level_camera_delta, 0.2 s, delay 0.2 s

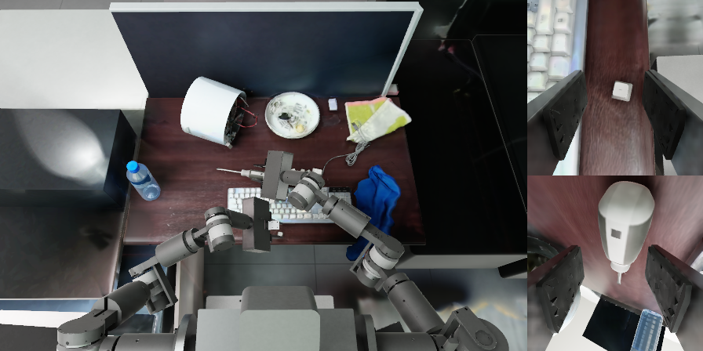R -25 1162 552, -56 71 42, -16 40 -90, 43. L 43 1163 343, 57 81 10, 1 11 -99, 38. Camera 1209, 0 91 42, 100 0 0

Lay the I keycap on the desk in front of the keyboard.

R506480498500500500501 L490483501500500500506
